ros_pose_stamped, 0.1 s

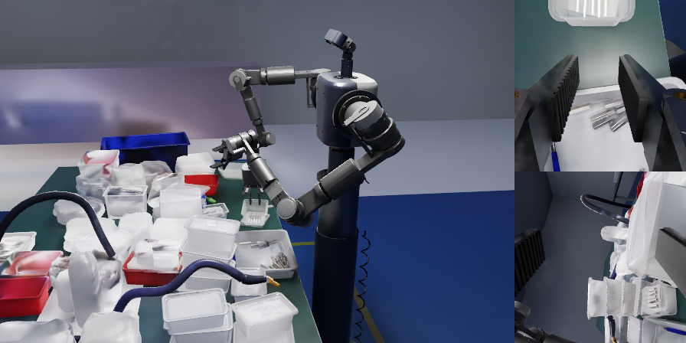R 504 -247 286, 68 74 1, 14 -12 -98, 74. L 341 -23 176, -7 -40 -91, -99 16 1, 29. Camera 523 1775 962, -10 -93 -34, -99 11 0
right_pose: {position: {x: 0.5043, y: -0.2467, z: 0.2857}, orientation: {x: -0.676, y: 0.194, z: -0.319, w: 0.635}}
right_gripper: {position: 0.0737}
left_pose: {position: {x: 0.3408, y: -0.0233, z: 0.1757}, orientation: {x: 0.634, y: -0.745, z: 0.134, w: 0.162}}
left_gripper: {position: 0.0290}

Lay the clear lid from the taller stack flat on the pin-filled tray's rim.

right_pose: {position: {x: 0.5065, y: -0.2479, z: 0.2870}, orientation: {x: -0.677, y: 0.194, z: -0.317, w: 0.635}}
right_gripper: {position: 0.0747}
left_pose: {position: {x: 0.3534, y: 0.0504, z: 0.1808}, orientation: {x: 0.667, y: -0.719, z: 0.134, w: 0.144}}
left_gripper: {position: 0.0311}
